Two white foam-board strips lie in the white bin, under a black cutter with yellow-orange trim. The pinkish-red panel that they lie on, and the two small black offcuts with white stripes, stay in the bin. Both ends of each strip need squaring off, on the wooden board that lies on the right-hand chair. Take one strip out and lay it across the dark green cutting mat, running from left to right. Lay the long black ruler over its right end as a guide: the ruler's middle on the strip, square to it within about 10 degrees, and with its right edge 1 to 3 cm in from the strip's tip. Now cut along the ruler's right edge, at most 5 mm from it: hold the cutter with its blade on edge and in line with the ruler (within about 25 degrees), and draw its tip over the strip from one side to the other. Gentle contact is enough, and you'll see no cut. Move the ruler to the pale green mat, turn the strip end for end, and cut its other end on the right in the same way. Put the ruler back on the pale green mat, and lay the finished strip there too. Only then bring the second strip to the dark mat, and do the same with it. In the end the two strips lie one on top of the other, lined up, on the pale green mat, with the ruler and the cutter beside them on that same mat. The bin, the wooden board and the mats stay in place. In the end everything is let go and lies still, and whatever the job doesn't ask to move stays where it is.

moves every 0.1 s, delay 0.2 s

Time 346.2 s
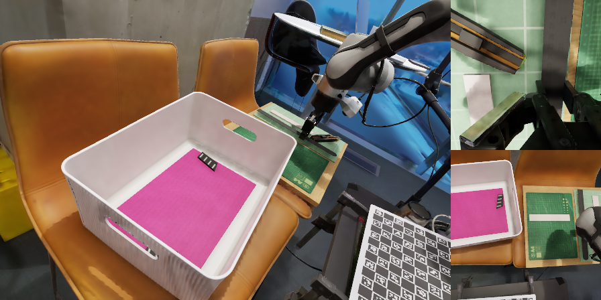C536 R604604425499600499442498419026e634465338

R506503502
R506500503
R506498503
R506498503
R506498503
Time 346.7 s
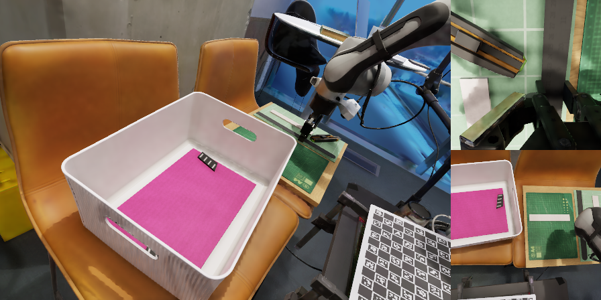C536 R604607425500600498442498419026e634467339

R506498503
R506498503
R506498503
R505498502
R504498501
R501498500
R499498499
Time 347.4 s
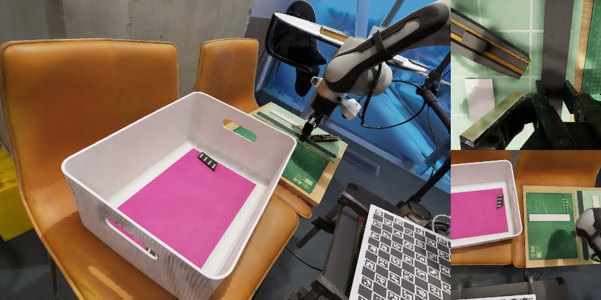C536 R605607426500600499443499418026e634467339

R498499498
R498499498
R498499498
R498499498
R498499498
R498499498
R499499498
R499499498
R500499498
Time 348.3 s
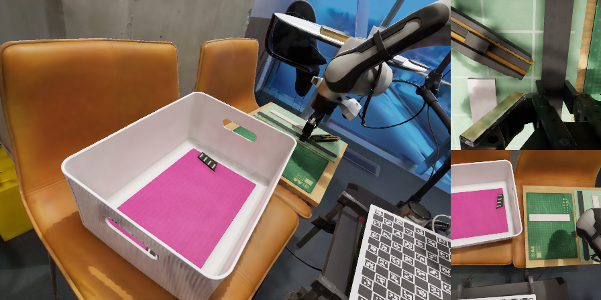C536 R605607426500600499443499418026e634467339

hold
R500499499499500500515
R500499499499500500515
R500499499499500500515
R501499499499500500509
hold
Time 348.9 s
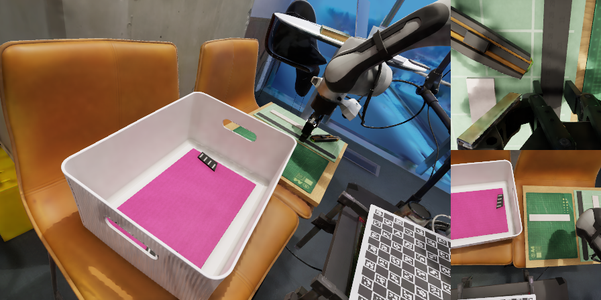C536 R605607426500600499443499418037e634467339

hold
hold
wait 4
R498489498500504500500
R496480497500508500500
R491473494500516500500
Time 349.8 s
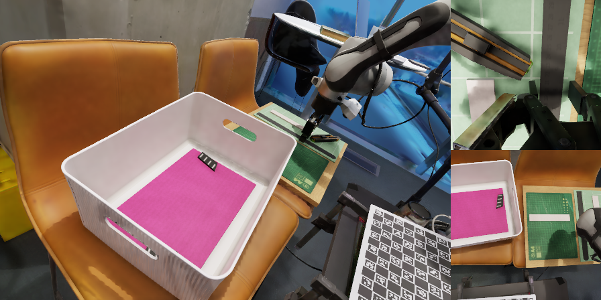C536 R605606426500600498443498418042e634466339

R488471490500522499500
R485476486500525499512
R484482483500527498512
R482489481500528497511
R482493480500529497500
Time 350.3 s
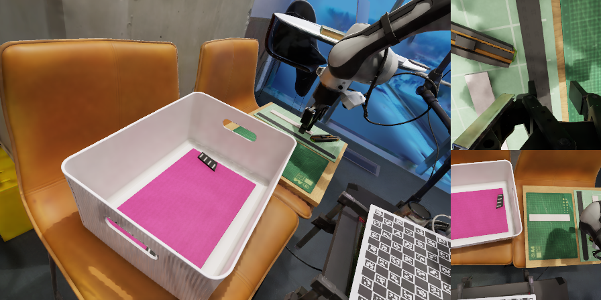C536 R601597425497600498428497431048e633462336

R481496480500529497500
R481497480500529497500
R480498481501529497500
R480498482501529497500
R479499482501529498500
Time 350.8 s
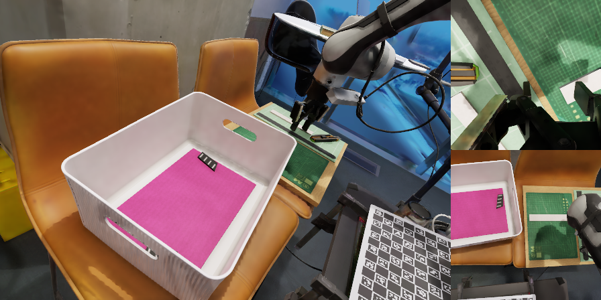C536 R592595418498600497409497459054e627458331

R479499482501529498500
R479499483501529498500
R480499484502529497500
R479499484502529497500
R479500484502529498500
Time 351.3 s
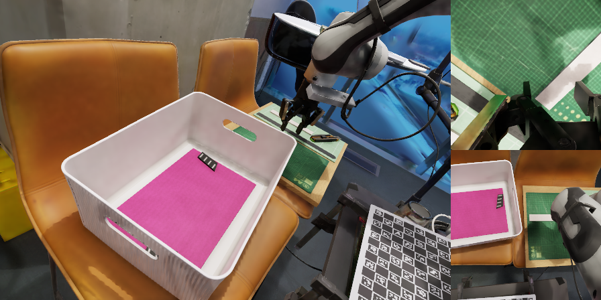C536 R582595411497600496400497492054e620458327

R479500484502529498500
R480501485502528498500
R480502486502528498500
R482504488502527498500
R488504492502521498500
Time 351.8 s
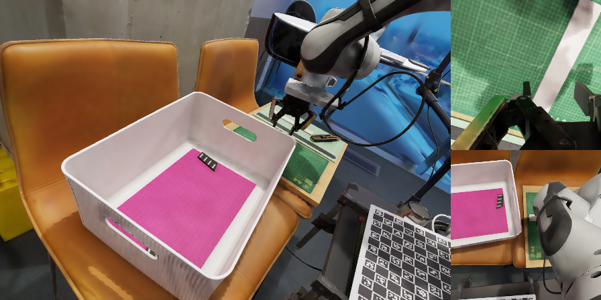C536 R572595404497600496403498526054e615457322

R492509496502518497500
R496512499502516497500
R497515500502515497500
R497516501502513498500
R497513503503510498500
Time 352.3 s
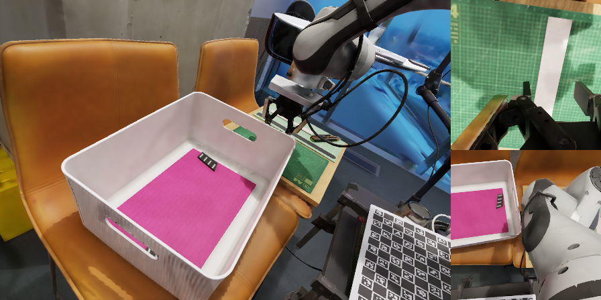C536 R567595399497600496412500548054e611457318

R498513506503507498500
R499513508504505498500
R499514509504503498500
R498514510504503498500
R498512510504502499500
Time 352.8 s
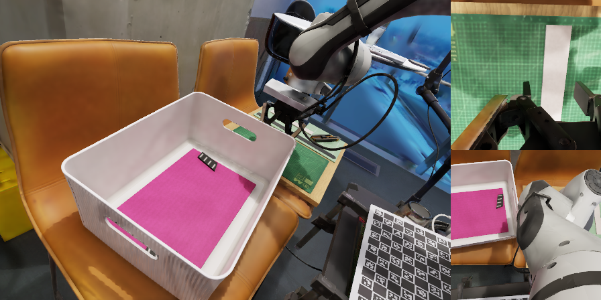C536 R566598397498600494417501555054e609459318

R497510511505502499500
R496508511505502499500
R496507511504502499500
R497506510504502499500
R497506510504502499500
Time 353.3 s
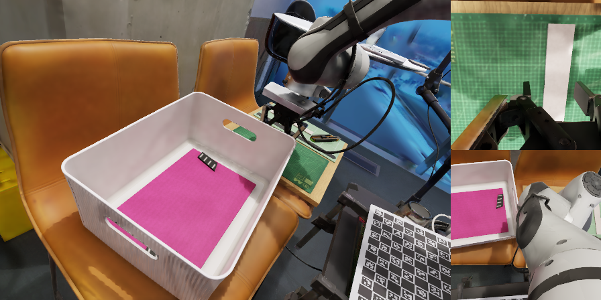C536 R567600397498600495417501556054e609460318

R497506509504501499500
R498505506
R499503504
R500501502
hold
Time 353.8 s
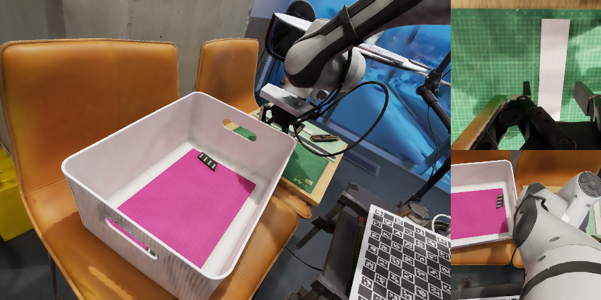C536 R566602399498600498418500557054e607462318

R501498500
R501498499
R500499499
R500499498
R500499498
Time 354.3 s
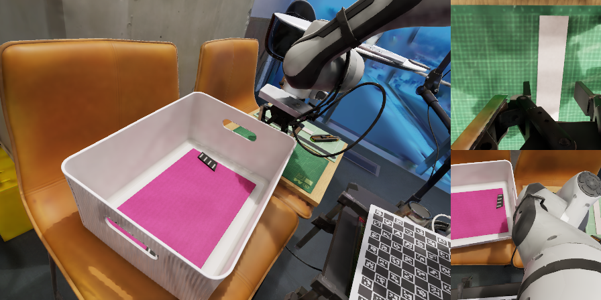C536 R566602400499600499418500557054e607462318

R500499498
R500499498
R500499498
R500503498
R500506499
R500507499
R500510499
R500512499499500500500
R500512500
R499513501
R498513502
R497511503
R497509504
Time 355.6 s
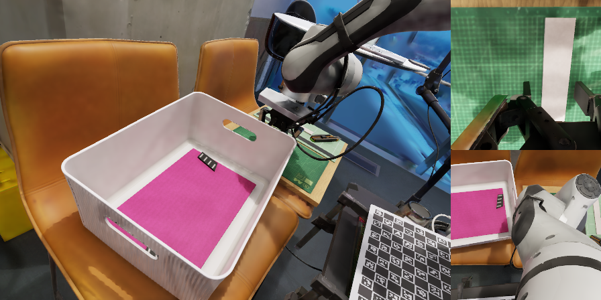C536 R566605399499600498418501558054e606464319

R497507505
R497505505
R498504504
R499503503
hold
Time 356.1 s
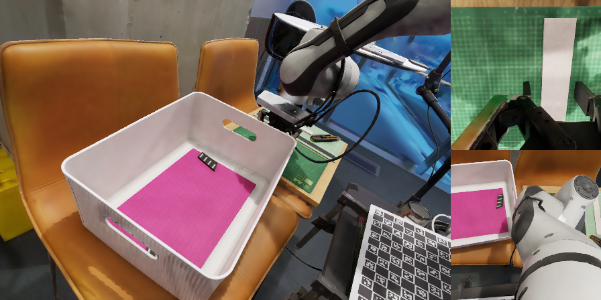C536 R566607399499600498418500558054e606465319

hold
hold
R500501501500499500460
R500501500500499500460
R500501500500499500460
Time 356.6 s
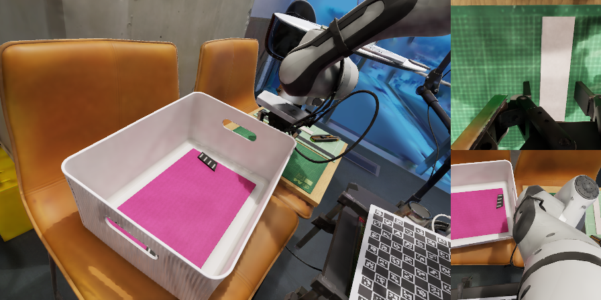C536 R566607400499600498418500558053e606466320

R502502498500500499460
R503503497499500499468
R504503497499500499470
R504503497499500499470
R504503497499500499470
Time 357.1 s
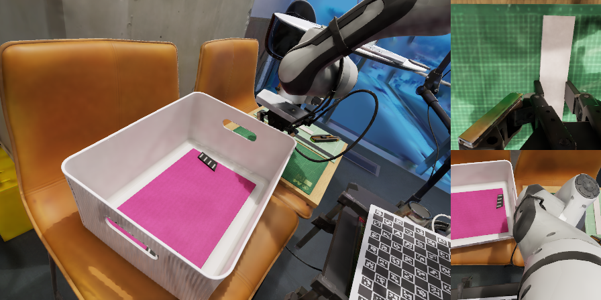C536 R565606401498600499418499557030e606466320

R504503497
R504502497
R504502497
R504502497
R504502497
R504502497
R504502497
R504502497
R504502497
R504502497
R504502497
R504502497
R504502497
R504502497
R504502497
R504502497
R504502497
R505489498499498499490
R506476500499496499490
R510463506499488499490
R514451512500482499490
R516449519500477500490
R518452523500474501490
R520461527500473501490
